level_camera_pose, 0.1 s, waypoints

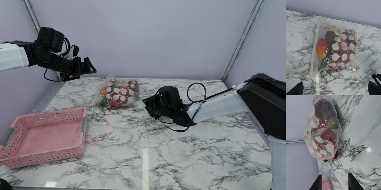R 22 480 500, -57 43 70, 37 89 -25, 36. L -251 343 547, 37 69 62, 91 -40 -10, 94. Camera 574, 1 65 76, 100 -2 0
R506620375443543570537589475036 L437586387537569562591460490094

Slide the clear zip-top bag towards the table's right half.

R497622378443535574523594473035
